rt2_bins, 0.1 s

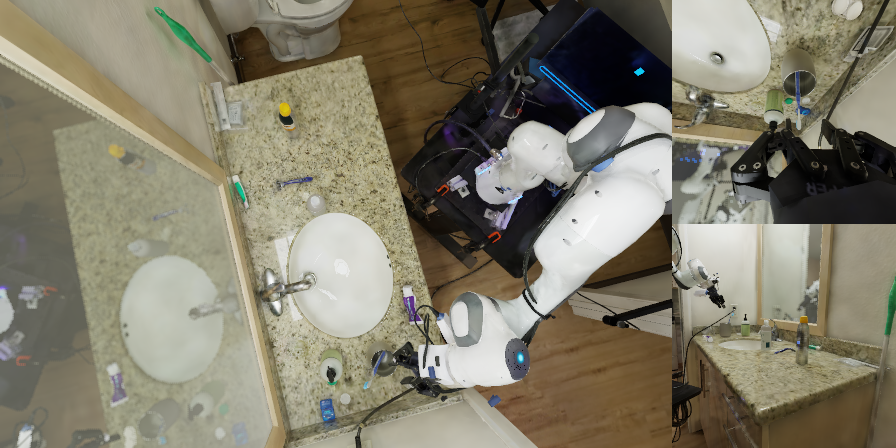R 687 80 232, 58 -12 -81, 22 98 1, 50. Camera 587 -242 1128, -7 -7 -100, -69 73 0

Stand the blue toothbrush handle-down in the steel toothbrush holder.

0 128 128 128 128 128 128 109
